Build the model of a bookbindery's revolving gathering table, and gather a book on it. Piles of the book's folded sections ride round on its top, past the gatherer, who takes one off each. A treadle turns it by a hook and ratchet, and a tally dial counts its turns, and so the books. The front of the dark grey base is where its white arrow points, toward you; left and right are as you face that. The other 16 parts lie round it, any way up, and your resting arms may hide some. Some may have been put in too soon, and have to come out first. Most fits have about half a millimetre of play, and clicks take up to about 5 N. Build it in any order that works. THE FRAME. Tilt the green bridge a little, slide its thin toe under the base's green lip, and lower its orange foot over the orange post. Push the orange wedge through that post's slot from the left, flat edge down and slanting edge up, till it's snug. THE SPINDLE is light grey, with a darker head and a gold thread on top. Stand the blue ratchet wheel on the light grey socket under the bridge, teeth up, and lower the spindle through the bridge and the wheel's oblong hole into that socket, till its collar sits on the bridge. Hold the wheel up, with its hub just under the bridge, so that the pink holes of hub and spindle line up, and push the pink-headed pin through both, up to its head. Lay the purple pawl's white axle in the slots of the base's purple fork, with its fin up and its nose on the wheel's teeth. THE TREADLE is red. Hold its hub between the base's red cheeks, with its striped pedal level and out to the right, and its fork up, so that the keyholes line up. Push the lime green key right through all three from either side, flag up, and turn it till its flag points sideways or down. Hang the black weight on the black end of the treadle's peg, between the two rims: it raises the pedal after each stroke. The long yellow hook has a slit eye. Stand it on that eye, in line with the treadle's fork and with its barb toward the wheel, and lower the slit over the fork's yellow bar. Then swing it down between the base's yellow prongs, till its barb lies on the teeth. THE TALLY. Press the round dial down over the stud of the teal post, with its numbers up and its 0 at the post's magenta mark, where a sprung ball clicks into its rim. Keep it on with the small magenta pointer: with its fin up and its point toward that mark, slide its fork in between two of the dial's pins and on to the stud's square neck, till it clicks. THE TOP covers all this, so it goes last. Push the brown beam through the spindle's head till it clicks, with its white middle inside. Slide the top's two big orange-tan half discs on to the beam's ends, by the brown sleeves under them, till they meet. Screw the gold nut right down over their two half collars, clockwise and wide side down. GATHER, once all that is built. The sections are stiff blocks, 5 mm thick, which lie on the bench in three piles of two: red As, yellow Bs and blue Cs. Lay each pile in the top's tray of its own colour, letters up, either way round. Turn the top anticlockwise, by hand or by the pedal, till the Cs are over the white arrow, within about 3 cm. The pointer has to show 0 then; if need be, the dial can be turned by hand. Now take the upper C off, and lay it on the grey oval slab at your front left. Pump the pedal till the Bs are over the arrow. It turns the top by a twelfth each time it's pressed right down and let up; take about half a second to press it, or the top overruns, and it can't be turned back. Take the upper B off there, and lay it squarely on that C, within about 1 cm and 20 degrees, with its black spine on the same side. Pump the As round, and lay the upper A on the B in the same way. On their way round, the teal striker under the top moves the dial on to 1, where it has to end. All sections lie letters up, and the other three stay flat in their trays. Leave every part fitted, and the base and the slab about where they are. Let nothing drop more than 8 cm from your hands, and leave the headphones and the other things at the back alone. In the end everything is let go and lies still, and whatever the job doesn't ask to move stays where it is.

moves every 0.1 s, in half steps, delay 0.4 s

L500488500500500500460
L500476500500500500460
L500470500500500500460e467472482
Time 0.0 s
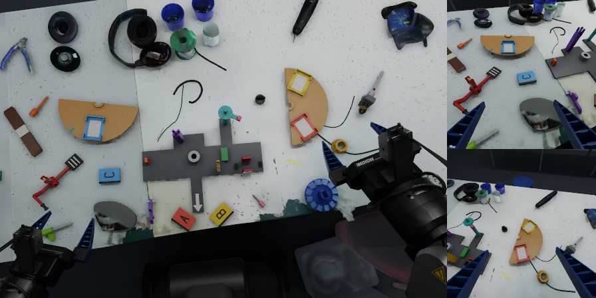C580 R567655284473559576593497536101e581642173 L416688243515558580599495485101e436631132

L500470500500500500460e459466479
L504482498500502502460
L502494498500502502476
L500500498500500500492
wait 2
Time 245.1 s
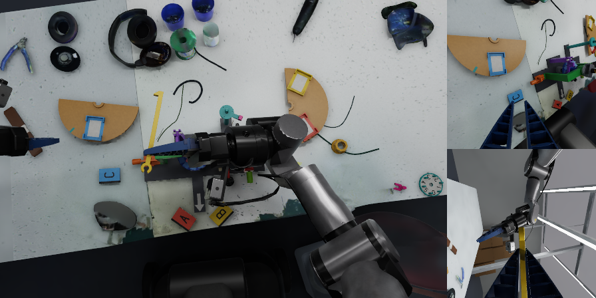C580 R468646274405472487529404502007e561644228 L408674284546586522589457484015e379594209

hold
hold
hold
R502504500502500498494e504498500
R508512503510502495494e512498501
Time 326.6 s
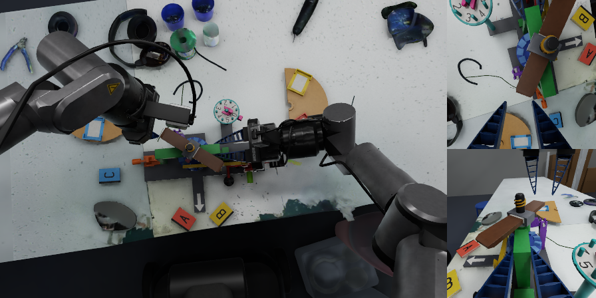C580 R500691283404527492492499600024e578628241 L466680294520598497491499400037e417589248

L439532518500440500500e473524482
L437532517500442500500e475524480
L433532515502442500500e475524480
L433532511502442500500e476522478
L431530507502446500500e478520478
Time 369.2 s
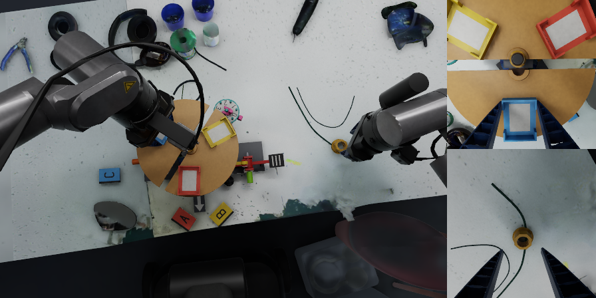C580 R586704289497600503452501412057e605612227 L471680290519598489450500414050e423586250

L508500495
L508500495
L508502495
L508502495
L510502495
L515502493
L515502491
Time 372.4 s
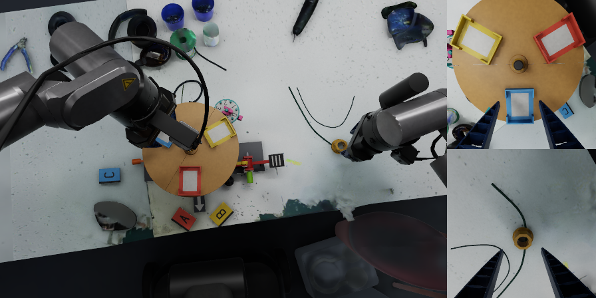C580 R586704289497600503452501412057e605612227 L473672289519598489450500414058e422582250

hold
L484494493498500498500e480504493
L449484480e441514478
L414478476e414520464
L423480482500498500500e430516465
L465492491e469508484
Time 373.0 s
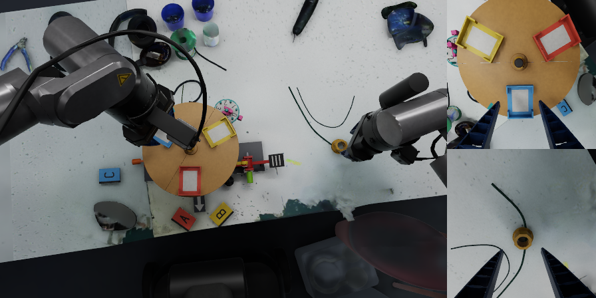C580 R586704289497600503452501412057e605612227 L472670289519597489450500414058e420581249

L494500498
hold
hold
hold
L494510500500496498500e494506496
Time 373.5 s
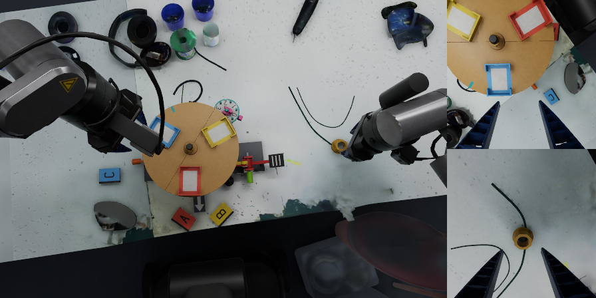C580 R586704289497600503452501412057e605612227 L458666285519597488450499413058e407584243

L480538499500486494500e477524486
L457572491497472490500e456544469
L432602477495462488500e441560452
L410618465495456488500e433564435
L398622448495454492500e433560423
L392616438496454496500e440550417
L401598433496460500500e450536422
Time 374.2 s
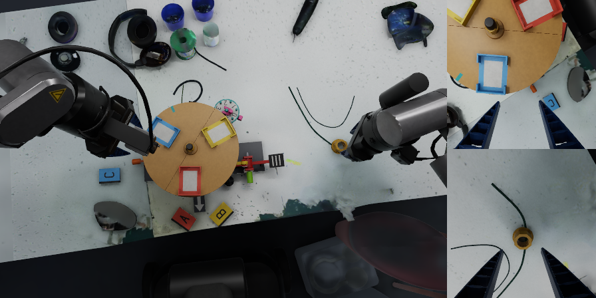C580 R586704289497600503452501412057e605612227 L453676284526596491462502407058e402589238

L416574438496470502500e465524437
L449544460498482502500e479512460
L479518482500492500500e491504483
L498502498
hold
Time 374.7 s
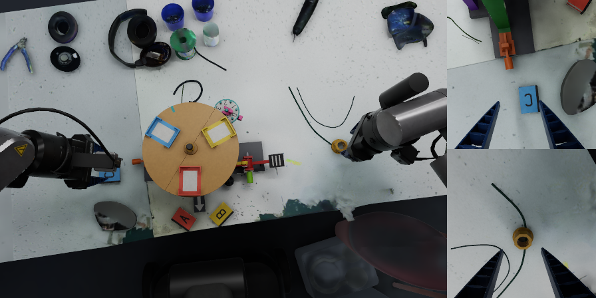C580 R586704289497600503452501412057e605612227 L428703272533594501500501400058e387601221

hold
hold
R498508500500502500484
R498516500500504500484
R498518500500504500491
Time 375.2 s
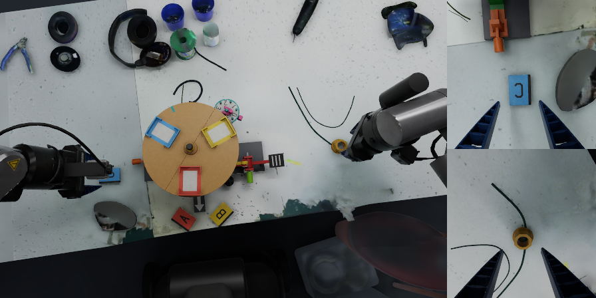C580 R586704289497600503452501412057e605612227 L423707269532595502505501400058e385603217

R498516500
R498516500498502502500
R500510500
R500508500
R498508500500502500500
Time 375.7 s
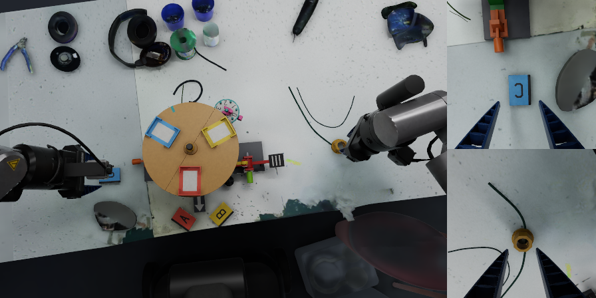C580 R586707289497600503450501413041e604614228 L423707269533595502505501400058e385603217

R498510500
R498510502
R500510502
R500510500500502500500
R500510500
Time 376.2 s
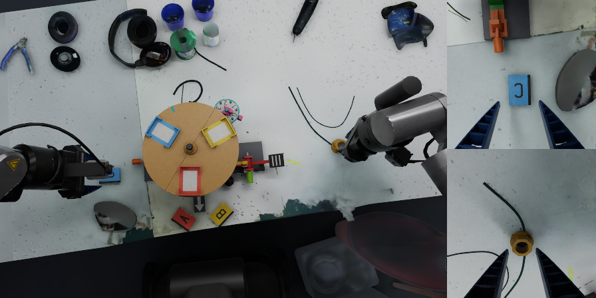C580 R586709289496600502449500414041e603615228 L423707268533595502505501400058e385603217

R498510500
R500510502
R500510502
R500510502
R500510500
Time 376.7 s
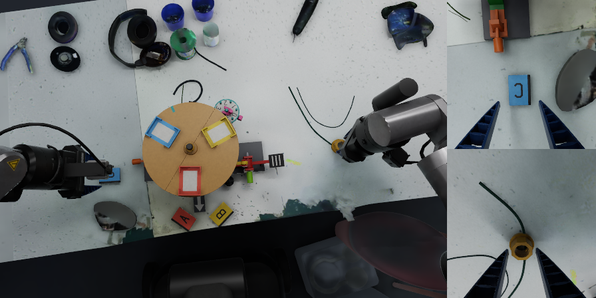C580 R585712289496600502448500415041e602616229 L423707268533595502505501400058e385603217

R500506500
hold
hold
hold
hold
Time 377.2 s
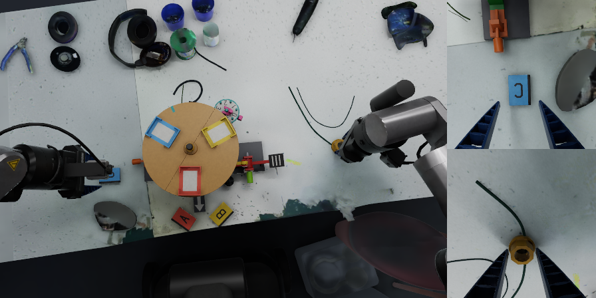C580 R585714289496600502448500415041e601618229 L423707268533595502505501400058e385603217

R500500500500500500479
R500500500500500500479
R500500500500500500489
R500500500500500500490
R500500500500500500490
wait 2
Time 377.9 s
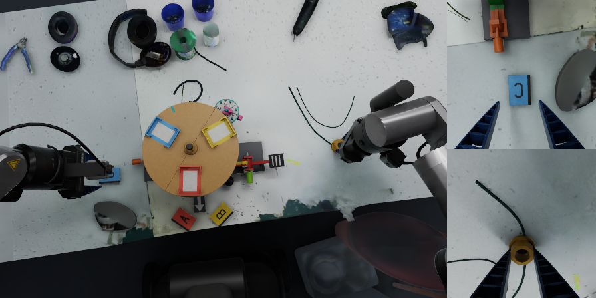C580 R585714289496600502448500415032e601617229 L423707268533595502505501400058e385603217

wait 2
R500488500
R500476500
R502480500
R504480498
R502474496
R504480500
R504492500
R502498498
hold
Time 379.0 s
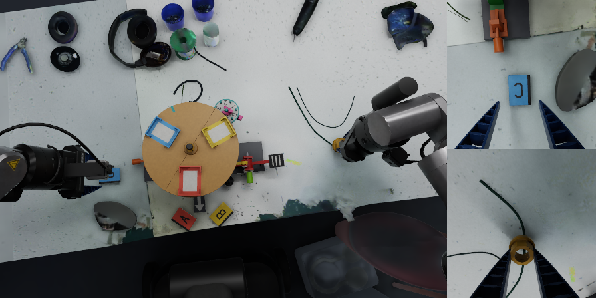C580 R585710289496600502448500415032e602616229 L423707268533595502505501400058e385603217

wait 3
R500498500e500500502
R494496504500494500490e498500504
R485492507502486500490e496500506
R475488514504480502490e495498510
R469486518504474502490e491498513
R460482523504468502490e489498517
R454478525506462502490e489498519
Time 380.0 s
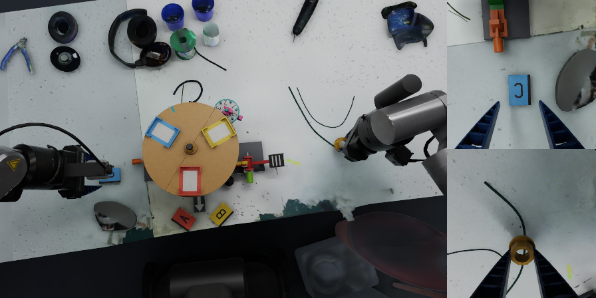C580 R585708289496600502450500413032e603614229 L423707268533595502505501400058e385603217

R450474526508456505490e489496519
R446470526508452505490e486496521
R442466528508450503490e484494525
R436464529510446501490e482492527
R434460529512442501490e482492527
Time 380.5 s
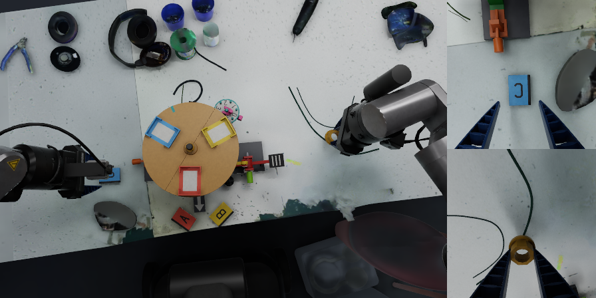C580 R577703294494600504477503403032e601614232 L423707268533595502505501400058e385603217

R434458527512438501490e482490527
R436456527512436501490e480488529
R432452525512434499490e478488528
R432450525514434497490e478486528
R432448523516432497490e478484528
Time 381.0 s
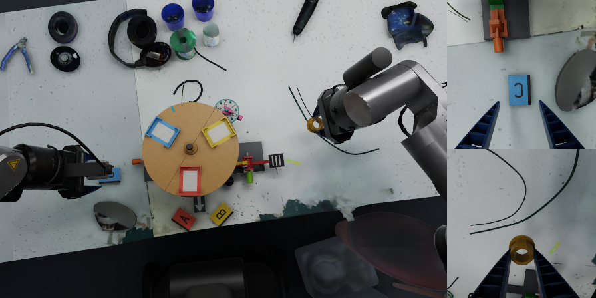C580 R562695300489599508527511404032e598612238 L423707268533595502505501400058e385603217

R434448519516432497490e478484526
R435448517516430495490e478482526
R437448515517430493490e476480528
R439446514517432493490e476480526
R441446512517434493490e476480524
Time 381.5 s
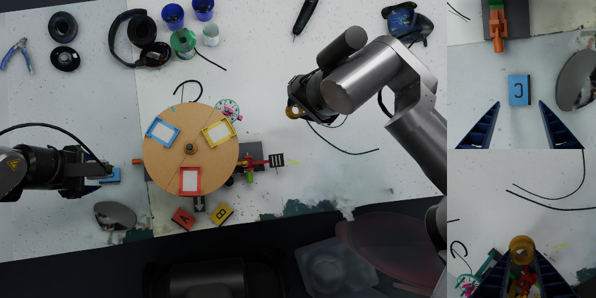C580 R547683305485598512578519440032e593608244 L423707268533595502505501400058e385603217

R443448510517434491490e476478522
R445450506517436489490e476478522
R450450504517438489490e478478520
R454452505517440491490e481478519
R456456503517444491490e481480517
